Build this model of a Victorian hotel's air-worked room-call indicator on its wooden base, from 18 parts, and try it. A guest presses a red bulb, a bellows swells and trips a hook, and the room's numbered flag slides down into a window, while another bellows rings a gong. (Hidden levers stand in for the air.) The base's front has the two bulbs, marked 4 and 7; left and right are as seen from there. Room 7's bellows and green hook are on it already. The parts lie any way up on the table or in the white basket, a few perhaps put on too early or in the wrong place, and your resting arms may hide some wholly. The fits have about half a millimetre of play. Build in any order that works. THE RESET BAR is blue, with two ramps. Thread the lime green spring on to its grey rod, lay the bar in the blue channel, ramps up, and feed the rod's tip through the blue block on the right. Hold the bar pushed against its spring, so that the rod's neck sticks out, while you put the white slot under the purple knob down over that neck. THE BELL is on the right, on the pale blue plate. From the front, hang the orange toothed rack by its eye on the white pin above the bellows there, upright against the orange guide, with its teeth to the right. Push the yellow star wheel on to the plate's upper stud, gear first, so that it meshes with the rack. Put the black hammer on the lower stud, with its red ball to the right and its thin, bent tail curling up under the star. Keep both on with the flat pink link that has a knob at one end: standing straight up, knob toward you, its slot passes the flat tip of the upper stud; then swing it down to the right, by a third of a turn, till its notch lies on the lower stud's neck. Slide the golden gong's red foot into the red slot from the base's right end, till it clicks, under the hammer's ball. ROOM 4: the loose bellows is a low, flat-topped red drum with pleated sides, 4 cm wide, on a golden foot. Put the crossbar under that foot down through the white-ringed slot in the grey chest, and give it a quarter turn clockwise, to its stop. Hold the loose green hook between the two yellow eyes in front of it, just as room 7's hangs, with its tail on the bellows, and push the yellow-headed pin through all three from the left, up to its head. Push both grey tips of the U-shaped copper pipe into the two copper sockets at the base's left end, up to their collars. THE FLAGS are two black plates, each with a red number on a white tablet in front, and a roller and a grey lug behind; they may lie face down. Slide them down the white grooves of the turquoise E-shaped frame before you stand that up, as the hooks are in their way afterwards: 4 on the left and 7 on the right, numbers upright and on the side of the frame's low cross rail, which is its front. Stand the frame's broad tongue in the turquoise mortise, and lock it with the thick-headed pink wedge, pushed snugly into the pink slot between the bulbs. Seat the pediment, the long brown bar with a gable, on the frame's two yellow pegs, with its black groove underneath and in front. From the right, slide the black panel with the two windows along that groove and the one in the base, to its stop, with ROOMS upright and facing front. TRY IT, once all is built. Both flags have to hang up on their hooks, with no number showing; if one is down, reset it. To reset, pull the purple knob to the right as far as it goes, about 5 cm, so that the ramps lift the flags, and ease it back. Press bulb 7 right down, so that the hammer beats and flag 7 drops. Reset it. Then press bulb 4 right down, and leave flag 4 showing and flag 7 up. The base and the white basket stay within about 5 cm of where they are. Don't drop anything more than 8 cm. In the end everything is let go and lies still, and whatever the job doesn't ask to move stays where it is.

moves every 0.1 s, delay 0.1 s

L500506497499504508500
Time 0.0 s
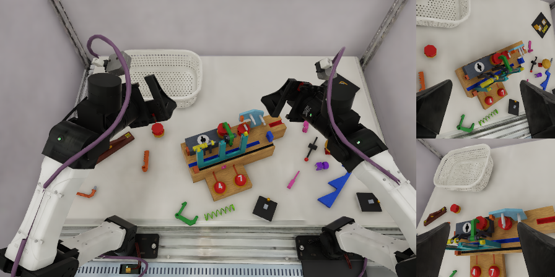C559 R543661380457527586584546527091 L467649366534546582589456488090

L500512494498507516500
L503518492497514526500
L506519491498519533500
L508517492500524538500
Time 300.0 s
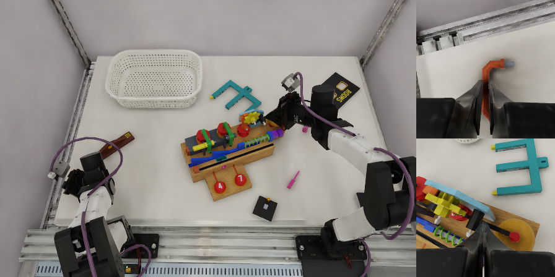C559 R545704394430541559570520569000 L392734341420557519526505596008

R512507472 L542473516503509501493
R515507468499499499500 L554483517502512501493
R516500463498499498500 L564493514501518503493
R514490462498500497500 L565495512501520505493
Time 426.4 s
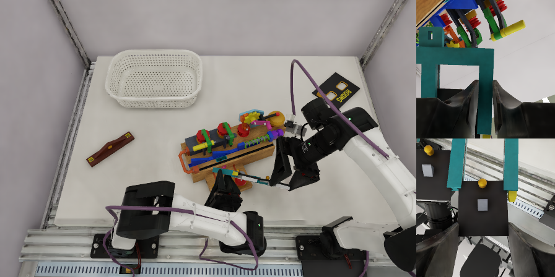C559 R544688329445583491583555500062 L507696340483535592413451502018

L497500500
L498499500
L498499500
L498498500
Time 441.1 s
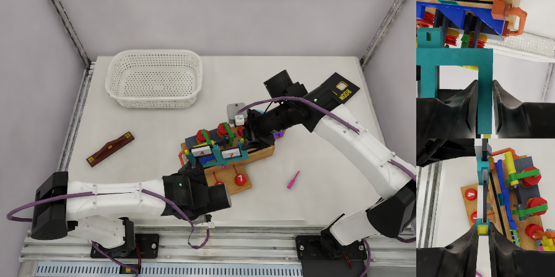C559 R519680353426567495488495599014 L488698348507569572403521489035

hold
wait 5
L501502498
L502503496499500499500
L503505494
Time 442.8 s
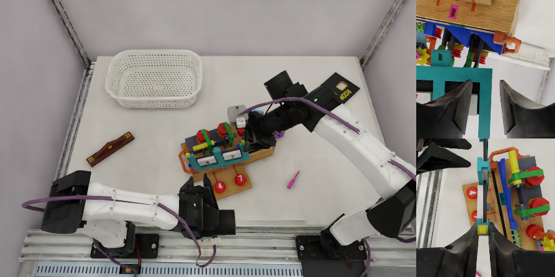C559 R520681353426567490482495598014 L490706338505570571404523484037

R508526520494482510490 L440475500484471493500
R509523519494484513490 L449466505482467478500
R509516515495487515490 L458464505481466468500
R505507508497490516490 L472476501482469465500
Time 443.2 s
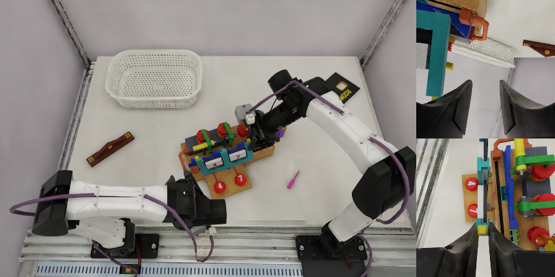C559 R525692359425562477471501596014 L476696341498577564419536454037

R503503504497492515490 L483486498482471465500
R499503505496495512490 L494491498484473463500
R498505506494497509490 L502492499485473460500
R496505509493498507490 L509490501487473457500
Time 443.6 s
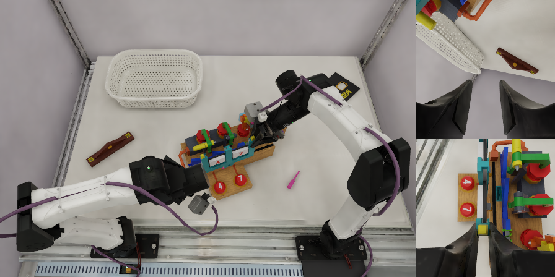C559 R527693362421556474466496594014 L468692344506583555452550428037

R495502511494499506490 L515487504489473455500
R494497511496500506490 L521485508490474453500
R494494510497500506490 L524483510491474452500
R495493507497500506490 L526479514492475451500
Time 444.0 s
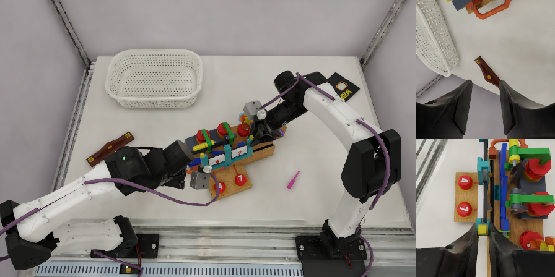C559 R526695364421555472465499594014 L467690347520583553497554416037

R495493506497500505490 L528475516492476450500
R496494504496500505490 L529470519493478449500
R496494504497501505490 L529465522494480447500
R496494503497501505490 L529457524495484446500
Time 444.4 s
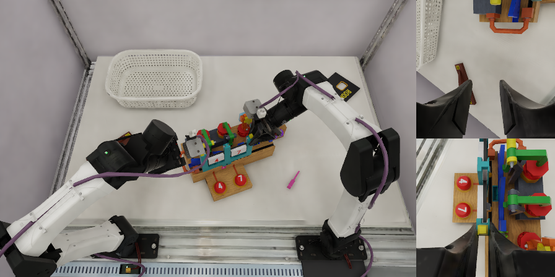C559 R526695365421554471465498594014 L468687353534575556544541420037

R497494503497501505490 L528452526496487445500
R497495503497501504490 L524448525498492448500
R498497502498500503490 L520444524500497452500
L514446521504500461500
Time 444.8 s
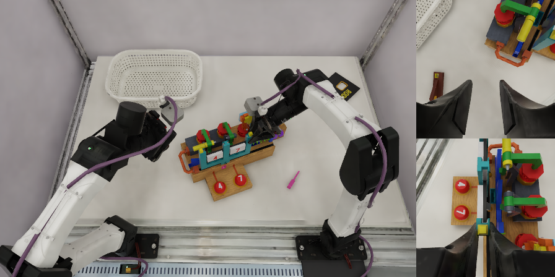C559 R525694366419551471466499594014 L468680362548561562573510433037

R500499498 L509449518506503469500
L513461511507506478500
L516470505506508485500
L517476501506509490500
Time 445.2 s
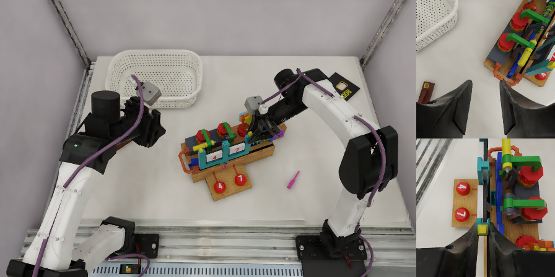C559 R525694366418549470465499594014 L466672366556549567578495438037

L516479500506509492500
L514480501506508494500
L513481501506507494500
L511483501505506495500
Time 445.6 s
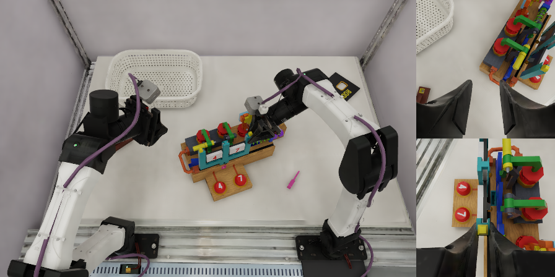C559 R525694366418549470465499594014 L468670366560547565576493435037

L508487500504505496500
L505492500502503498500
L502498500
hold
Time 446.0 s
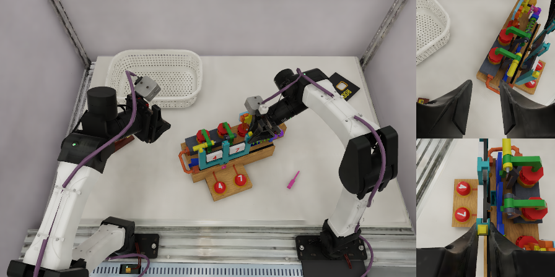C559 R525694366418549470465499594014 L470666367564541564573493432037

L499503499
L499503499
L499503499
L499502499
L499502499
L499502499
L499502499
L499502499
L499502499
L498502499
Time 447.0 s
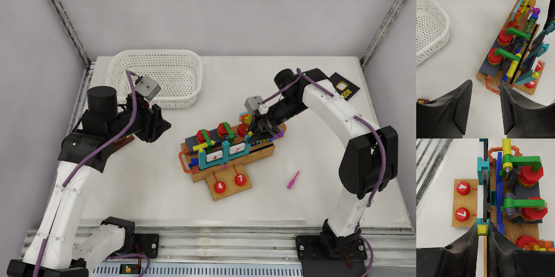C559 R525694366418549470465499594014 L470667367564542564573493432037

L499502499
hold
hold
hold
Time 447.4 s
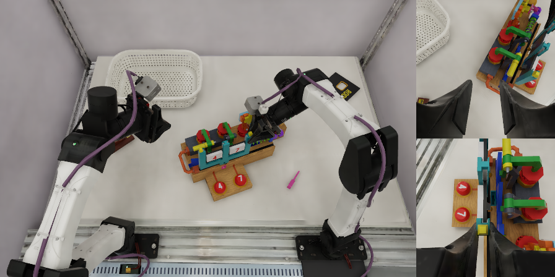C559 R525694366418549470465499594014 L470667367564542564573493432037

hold
R498501507
R495501513499500499490
R495504515
R496509512
R499509504
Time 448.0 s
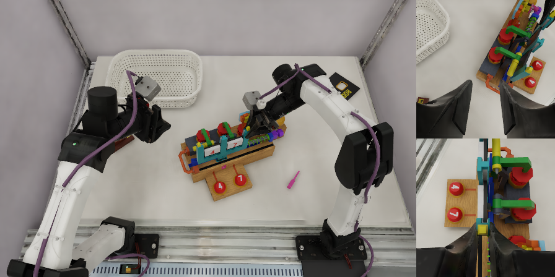C559 R524694370418549471465498594014 L470667367564542564573493432037

R500505501
hold
hold
hold
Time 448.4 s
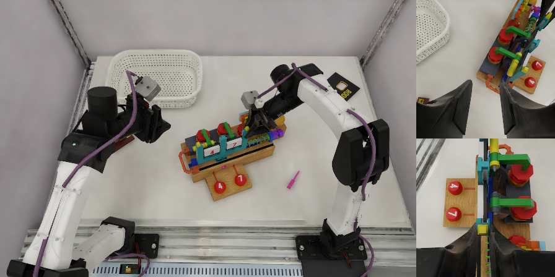C559 R524695371419550470465500594014 L470667366564542564573493432037

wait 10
R499500501
hold
R499501501501500500490
R500502500
R500504500
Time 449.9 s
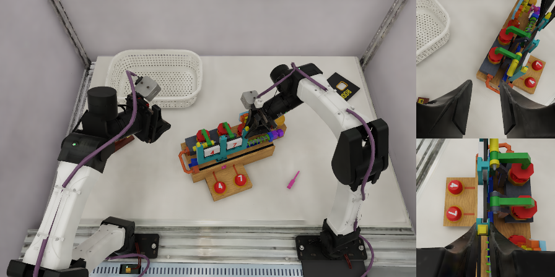C559 R524695371419550470465500594014 L470667366564542564573493432037

R500505500
R500506500
R500507499
R500508498
R500509497
R500509497
R501507497
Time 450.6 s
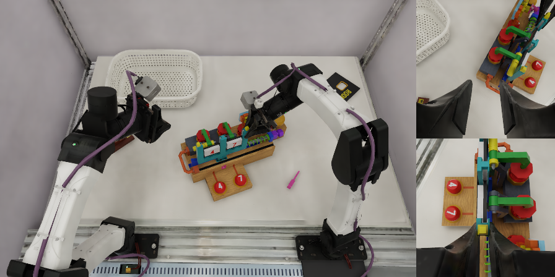C559 R523696371419550470465499594014 L470667366564542564573493432037

R501506497
R501506496
R501506496
R500505497
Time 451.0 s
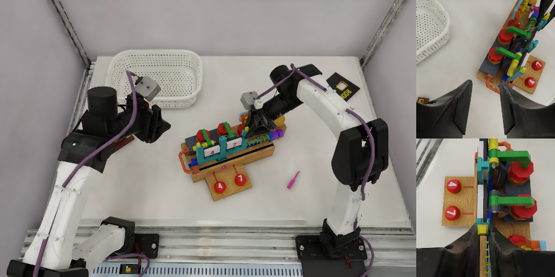C559 R523697371419550470465500594014 L470667366564542564573493432037

R500502498
hold
R500499498
R500498498
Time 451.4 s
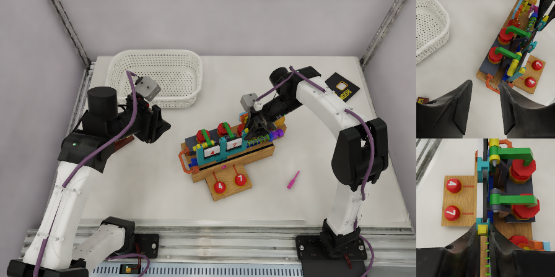C559 R523698371419550470465500594014 L470667366564542564573493432037

R501497498
R501497499
R501497499
R500497499
R501497499
R501498499
R501498500
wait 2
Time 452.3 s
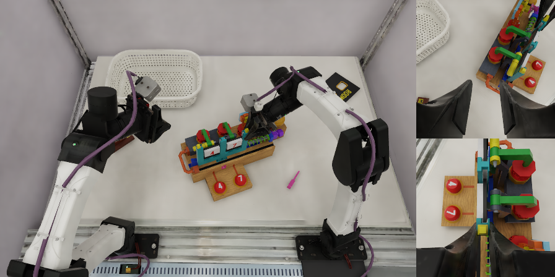C559 R523697371419550471465499594014 L470667366564542564573493432037

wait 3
R500500500
hold
hold
R500503500
R500506500
R500506499
R500509500
R500512500
R500512500
R500513500
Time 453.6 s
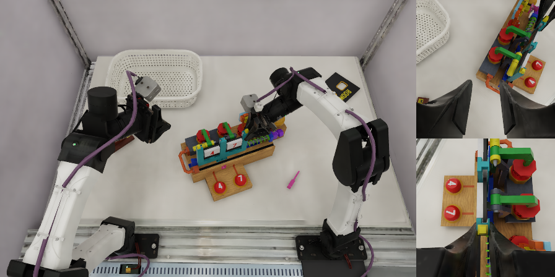C559 R523699371419550471465499594014 L470667366564542564573493432037

R500513500
R500512500
R500512500
R499513499
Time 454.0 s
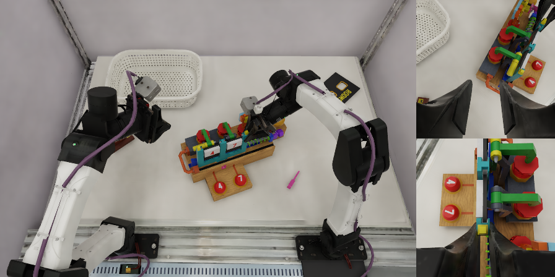C559 R523701371418550471465499594014 L470667366564542564573493432037

R499513499
R499510499
R499507500
R499506500
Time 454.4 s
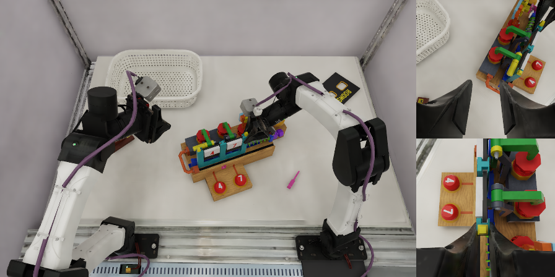C559 R523702371418550471466499594014 L470667366564542564573493432037

R499506500
R499505499
R500505499
R500505499
R500505499
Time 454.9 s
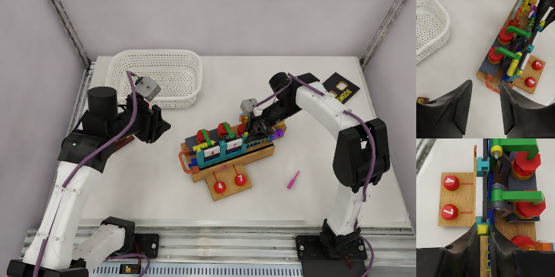C559 R524702371418550471466498594014 L470667366564542564573493432037

R500505499
R500505499498499499516 L498506501503503506500
R500505499498499499516 L496512501506505513500
R500505499498499499515 L491521503508508522500
R499504500 L487529506509509529500
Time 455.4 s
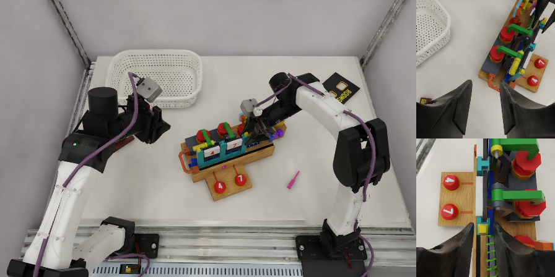C559 R524703371418550471466499594029 L470669367563544564571500429037

R504502500 L480539509505511536500
R509498500 L476549512502513541500
R516490501 L473557510495516543500
R521482502500499501500 L471558506491519542500
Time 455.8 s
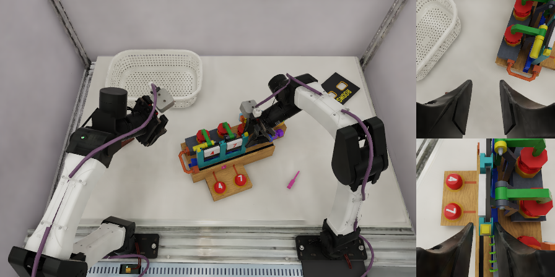C559 R524704369420550468464502593029 L465681370554561558558523422037

R529477515501503499500 L471557498484524537505
R536473523500508496500 L470554491479527532505
R535468520501519490500 L460545496477520520506
R532464512503528485500 L450538501476512511500
